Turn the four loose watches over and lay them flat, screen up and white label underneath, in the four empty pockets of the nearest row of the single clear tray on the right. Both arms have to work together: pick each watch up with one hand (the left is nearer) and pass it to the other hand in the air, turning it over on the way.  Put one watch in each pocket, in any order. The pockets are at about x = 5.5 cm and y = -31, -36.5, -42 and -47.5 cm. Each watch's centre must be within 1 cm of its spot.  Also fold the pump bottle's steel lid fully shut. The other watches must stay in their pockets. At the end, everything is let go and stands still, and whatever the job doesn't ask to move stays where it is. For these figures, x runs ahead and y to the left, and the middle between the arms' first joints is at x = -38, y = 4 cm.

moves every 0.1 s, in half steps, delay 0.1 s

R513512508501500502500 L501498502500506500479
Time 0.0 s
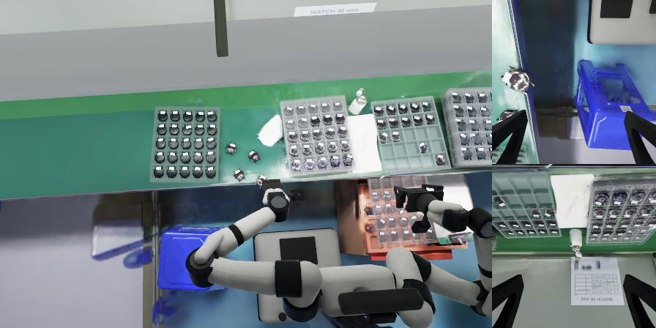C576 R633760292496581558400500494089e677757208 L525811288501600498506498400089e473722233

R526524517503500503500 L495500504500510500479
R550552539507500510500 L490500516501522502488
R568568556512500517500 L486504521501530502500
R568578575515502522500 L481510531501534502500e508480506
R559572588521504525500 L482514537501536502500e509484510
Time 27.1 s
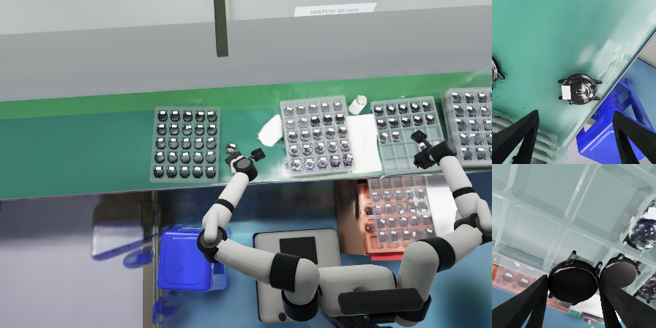C576 R682831331499600499586501551045e669745257 L494829321500600501551501414067e478736248

R504502505 L504506501
R501500504 L503500503
R501500504 L503500503
R502498506 L503500503
R501498504 L503500503
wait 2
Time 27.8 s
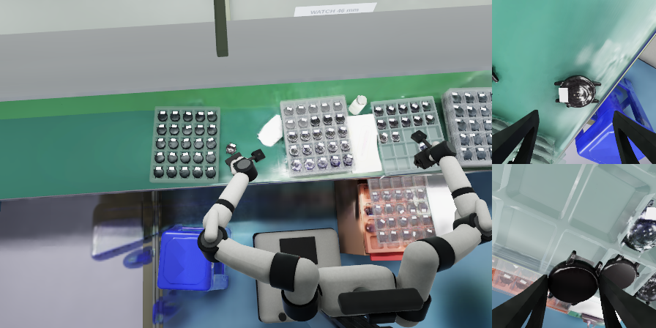C576 R683832332500600500586500551045e669745257 L494831320500600500551500414067e479737248

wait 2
R501508502 L498510501
R501514502 L500520500
R499522503 L499536496
R496528499 L500546494
R497522497 L501544496
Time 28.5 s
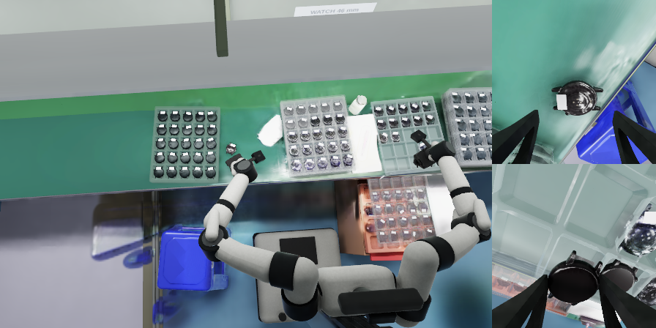C576 R683834333500600501586499551045e668747258 L494836320500600500550500414067e479740249

R497516499 L501536497
R500508500 L501522502
L499514503
L499506503
hold
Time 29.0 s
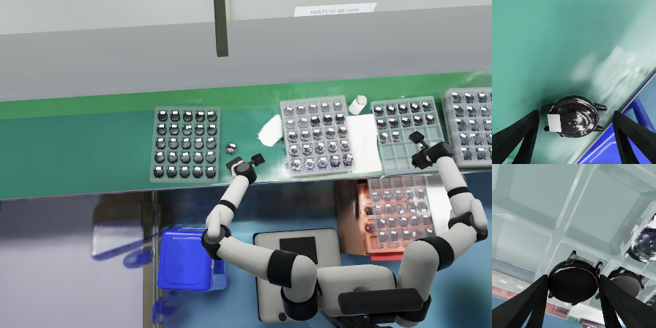C576 R683836333500600501586500551045e667748258 L494843319500600499550500414067e480744249

hold
hold
hold
hold
hold
R502500499498500501527 L501500502500500500470
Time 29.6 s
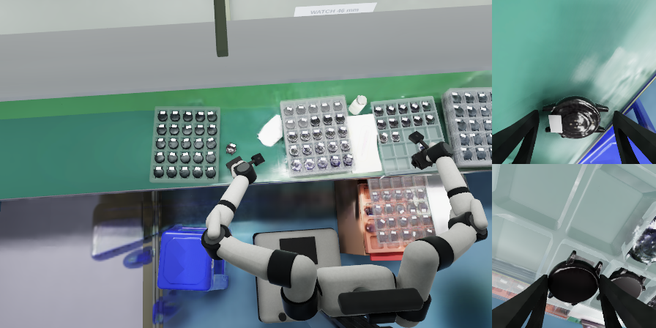C576 R683836333500600500586500551045e667748259 L494843319500600500550500414067e480744249

R502500499498500501527 L500500500500500500470
R497484499498500501520 L500500500500500500481
R492466501 L500500500500500500488
R473436502499498517500 L504480501500500500488
R466418500498500532500 L507462502500500500488
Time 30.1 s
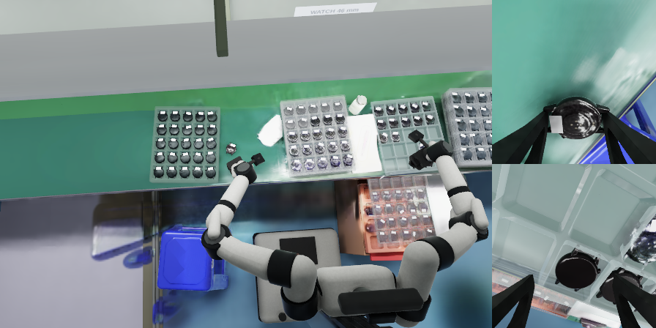C576 R681833333498600500586502552070e668747259 L494843320500600500550500414050e480744249

R456418501496502545500 L538430507505504484490
R446430502495502552500 L565408513509508468490
R434444504497500556500 L591408517514512451490
R432454503495500556500 L605418519516512445490
R427464502495502556500 L614438514515512443490
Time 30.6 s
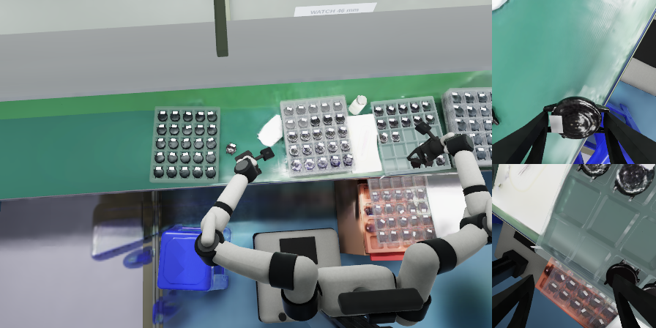C576 R668816334458591497578537551070e670739257 L510825324525596508544496410050e476738245

R423466503495502556500 L620454508513514443490
R409468506495498558500 L627462510515514441490
R410474501495500558500 L628460514517514440490
R406478501495500558500 L631464517517514442490
R406478501495500558500 L639468515515514441490
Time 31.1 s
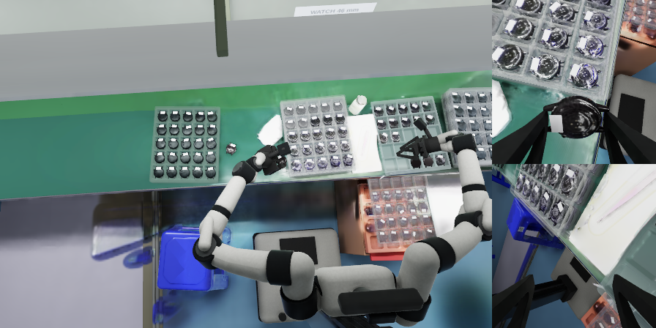C576 R649807336421561496552570549070e668744260 L540812328570570515528492404050e476744243

R399480500493500557500 L639470515515514441490
R393480500493498559500 L638472513515516441490
R384482499495498556500 L640474510513516441490
R380484500494500554500 L637474509512516444490
R387490496496500541500 L621478506512514452490
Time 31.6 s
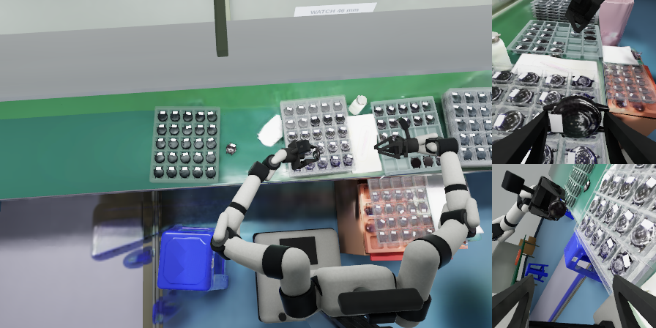C576 R624802337402517495513588546070e663754262 L573804334596525513514496401050e487765249

R394492498496500528500 L607480506512514458490
R413494496499498515500e484524501 L583486505506510473490
R426496498 L568490502502506487490
R438496497 L546490498503504495490
R449496497 L529492499
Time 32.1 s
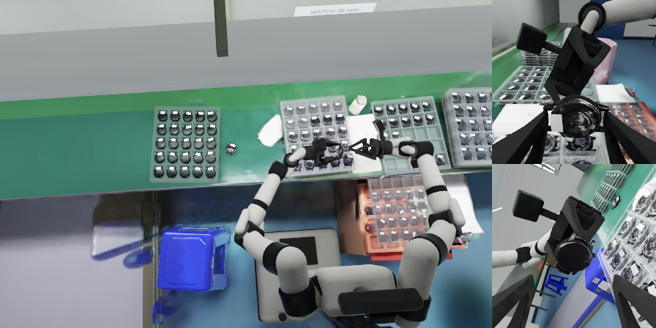C576 R602801336400500494498589545070e659763262 L593801335600501507507500400050e504778254

R467498496 L513498500
R479502494 L504500501
R488500495
R492498496
L503498497
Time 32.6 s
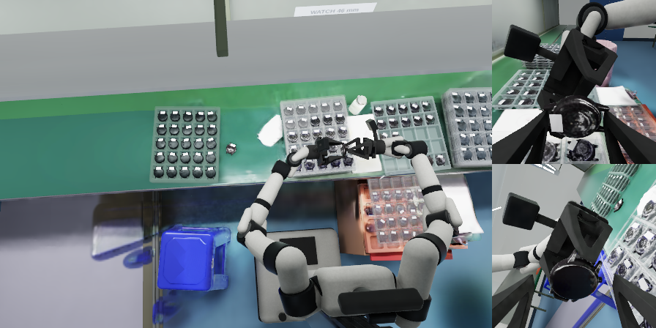C576 R596800336400500494498589546070e658764262 L595801336600500507507500400050e505779255

L504498499
L504498499
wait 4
R497502499
R497504499
R497504497
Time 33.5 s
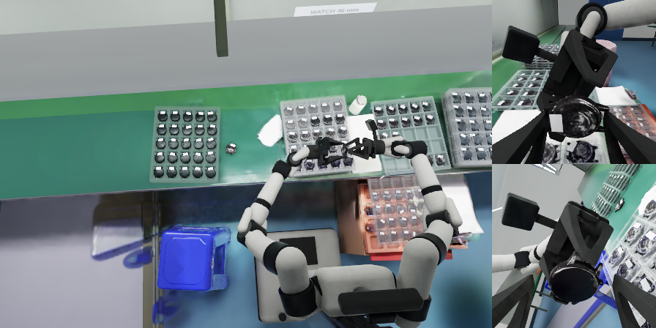C576 R595800336400500494497589545070e658764262 L596801336600500507507501400050e506779255

hold
hold
hold
hold
hold
R500500500500500500466
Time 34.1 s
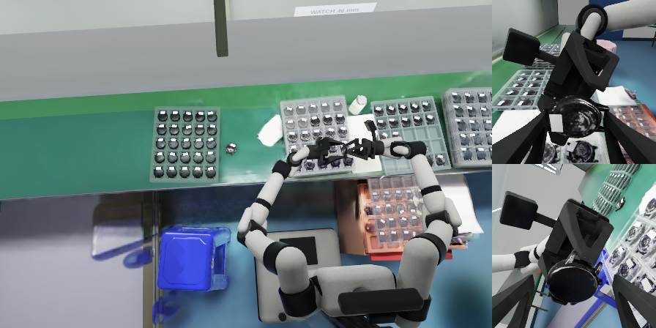C576 R595800336400500494497589545070e658765262 L596801336600500507507501400050e506779255

R500500500500500500466
R500500500500500500478
R501500502500500500492
R500500500500500500492
R500500500499500498492
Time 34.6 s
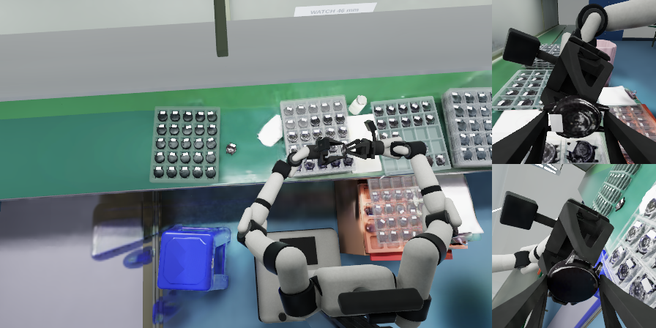C576 R595800336400500494497589545045e658765262 L596801336600500507507500400050e506779255

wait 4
L500500500500500500519
L500500500500500500519
L500500500500500500516
hold
hold
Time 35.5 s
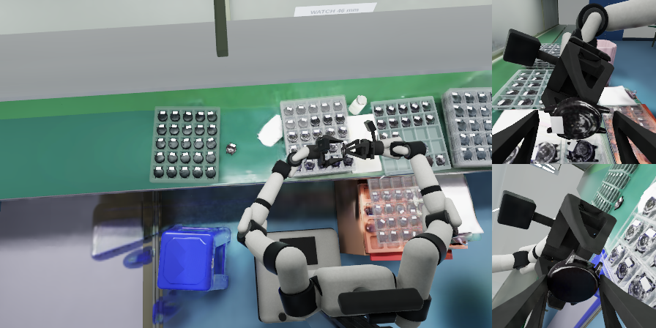C576 R595801335400500494498590544045e658765262 L596801336600500507507500400067e505779255

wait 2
R520498502 L480502498
R537500503 L460502498
R578504502501500491490 L410508499502502512500
R614510504502502479490 L372510505504504526500
R635514503504502459490 L345516514506506544500
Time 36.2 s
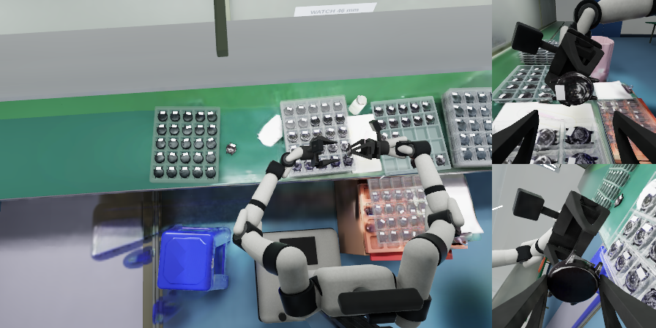C576 R603801335400503493499590544045e660761262 L586802335600505505505501400068e500776254

R635516501507500443490 L342514519507508556500
R623518497508498439490 L346516517512512563500
R614518495507500437490 L347518519512512565500
R601524495505500437490 L345522522510510566500
R596526493505500436490 L345526520509510568500
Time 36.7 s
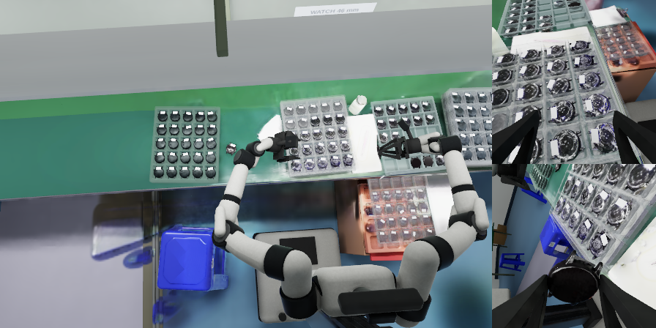C576 R633806335413549494540578549045e668747259 L550807338586552498492510401068e486758254

R592528494505500436490 L351526520509510568500
R590528492505498437490 L360524521509512568500
R586532494505498437490 L367530517509514567500
R581536491507500437490 L371534518509512567500
R571540492506500439490 L386538517510512564500
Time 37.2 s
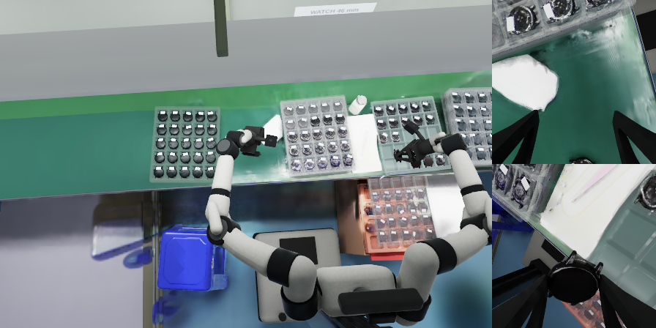C576 R654814333451587496574543552045e671739257 L513815344540592499477509403068e485746257

R567544491505498442490 L399538517509514560500
R554548493503498449490 L418538518510512551500
R541546496504498455490e494536502 L431538515508508546500
R524550497503500470490e492542502 L454540513506506532500
R511556494500500485490 L468540510504504520500
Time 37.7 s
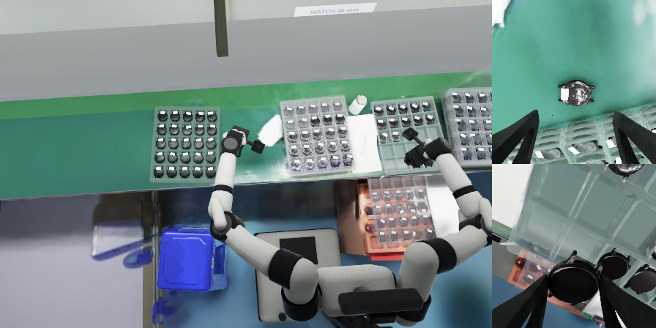C576 R668824331495600500584504553045e670741256 L489825347493600504465501406068e487744259

R511540496500500494490 L483534505502502508500
R510526499 L496530499
R507512502 L502520499
R508504504 L503508501
R506500505 L503502501
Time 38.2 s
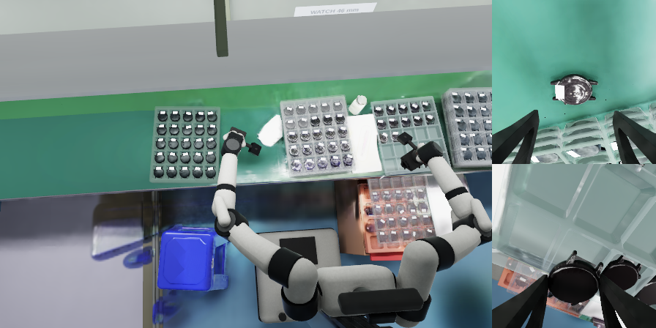C576 R669831330499600499584501553045e669746257 L486831348486599505464499407068e490746261

R506500505
R506502505
R506502505
R505500503
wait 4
R500506500 L500510500
R500514500 L498520501
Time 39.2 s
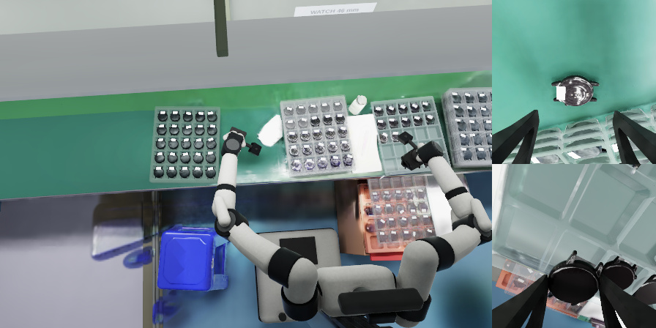C576 R670831331500600500584500554045e669747257 L486831348487599505464500407068e490747262

R498524501 L496536501500498500500
R496528499 L498546501
R496522499 L500546500
R496514499 L503540501
R498506501 L503524503
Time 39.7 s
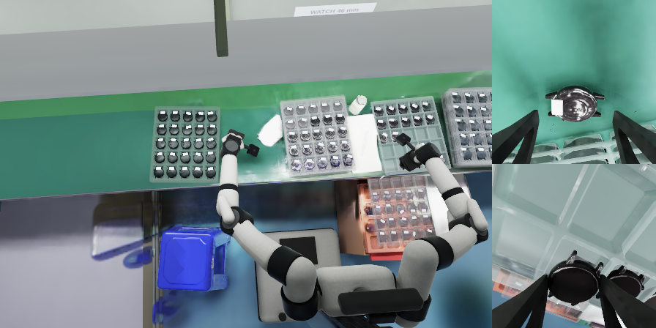C576 R670836331500600500585500553045e668749257 L484839349487599506465501406068e494751264

R499502503 L505514503
L504506501
hold
hold
hold
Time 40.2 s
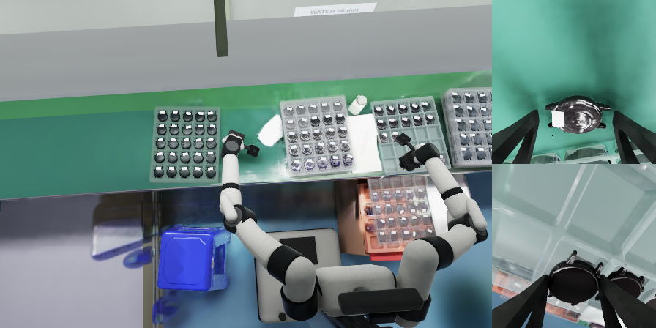C576 R670837331500600500585500553045e668750257 L485842349487599506465501406068e496753265

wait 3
R499500498499500498527 L500500500500500500469
R500500500499500498527 L500500500500500500469
R497484499500500500520 L500502500500500500481
R496468499 L500500500500500500488
R480440502497500518500 L506482498500500500488
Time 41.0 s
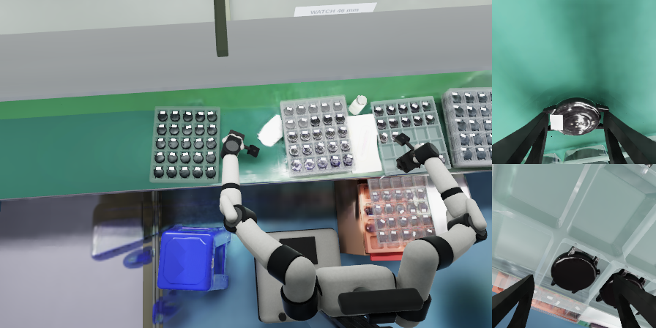C576 R669836331500600500584500554069e668749257 L485842349487599506465501406050e496752265

R476416503497502530500 L512462498500500500488
R468418504497502543500 L546432492498496486490
R458430505497500551500 L568404491495492470490
R451446503494500554500 L594402487492490456490
R452456501494502552500 L605420481492486448490
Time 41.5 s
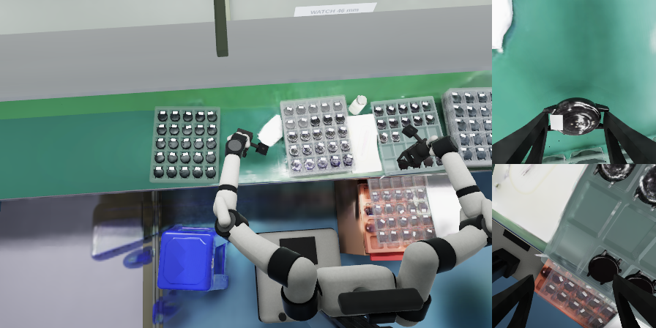C576 R660819333467594498579529554069e671741256 L499830347504600503467504406050e490748261

R444462503494502554500 L617438478490486442490
R439464505495502556500 L624448475488488443490
R434472502492502555500 L628456474488488443490
R425478501493500557500 L633458477488488441490
R422478504495500556500e485540511 L634462480489486440490
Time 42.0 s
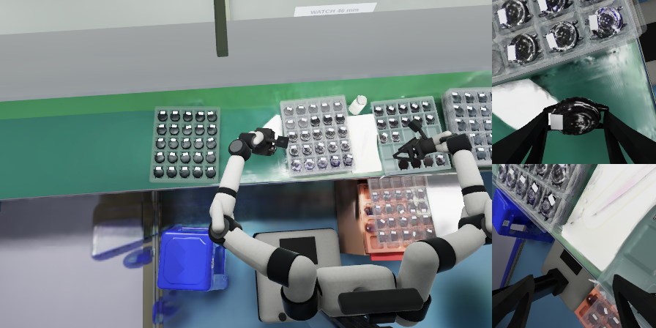C576 R647809334429570495559563550069e670742257 L531814342552585498482509402050e485748257

R422478504495500556500 L635466482489486440490
R415480502493500557500 L643468480491488440490
R410482501493500557500 L647470481491488438490
R400482502495500556500 L641474482489488440490
R396482502495500556500 L637476484491490444490
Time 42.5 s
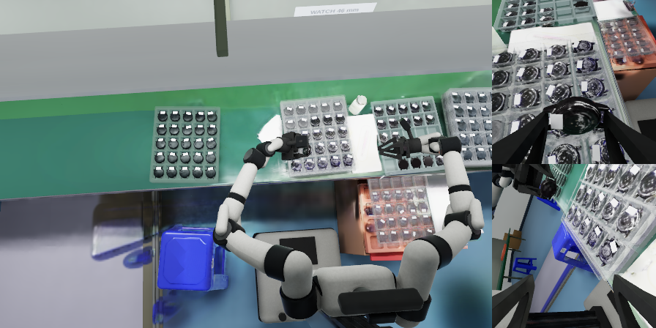C576 R627803336405530494524585547069e665753260 L564806338588548502498507400050e489760255

R394486498496500547500 L622476489493492452490
R398490497496500535500 L611474492494492456490
R411494499497500518500e484524501 L585480496497494470490
R422494499498500507500e488514502 L567486500499496484490
R438494497 L542492501500500494490
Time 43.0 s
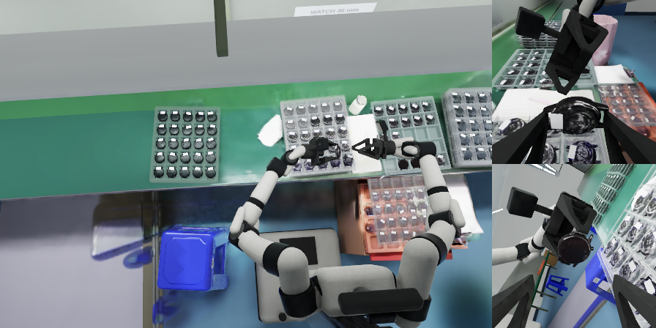C576 R604801336400500495497590544069e659763261 L591802335599516506506501400050e499774254

R453494496 L526496502
R467498496 L513498502
R480502496 L504500501
R491500497
R492498496
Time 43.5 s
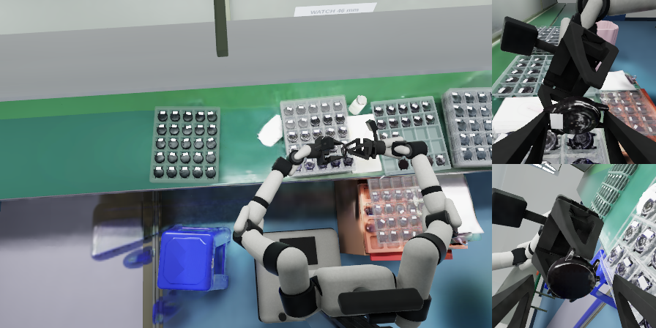C576 R596801336400500494498589545069e658765261 L595801336599514506506501400050e502776256

R495498497
R497498497
R497498497
R497498497
hold
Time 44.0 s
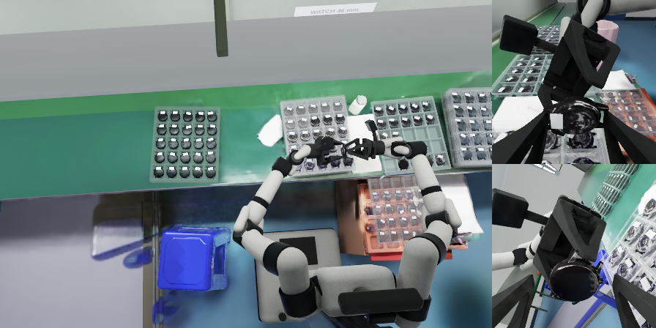C576 R595800336400500494497589545069e658765261 L595801336599514506506501400050e502776256

hold
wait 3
R498500501500500500466
R500500500500500500466
R500500500500500500478
R500500500500500500492
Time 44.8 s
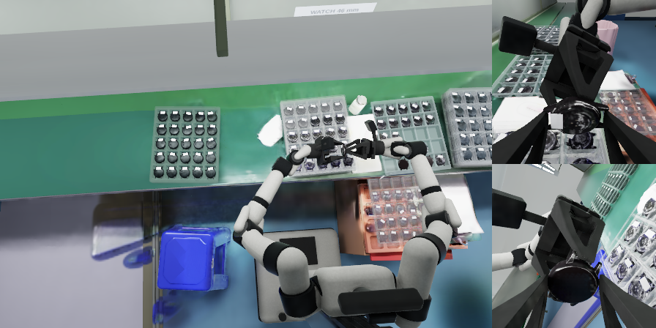C576 R595801336400500495498589545045e658765261 L595801335599514506506501400050e502776256

R500498500500500500492
R500498500500500500492
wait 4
L500500500500498500519
L500500500500498500519
L500500500500500500515
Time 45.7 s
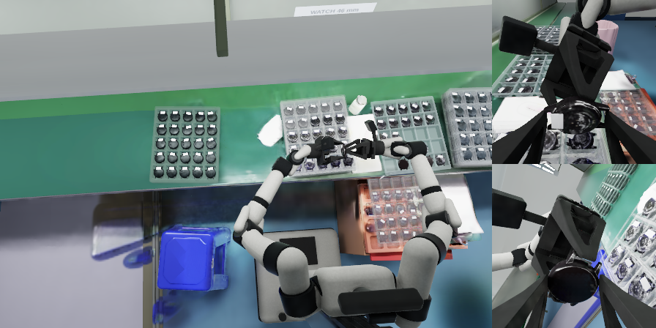C576 R595800336400500494498590545045e658765261 L595801336599514507507501400059e502776256

hold
hold
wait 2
R521502502 L489498497
R540502502 L474498498
R587508502501500485490 L444496497
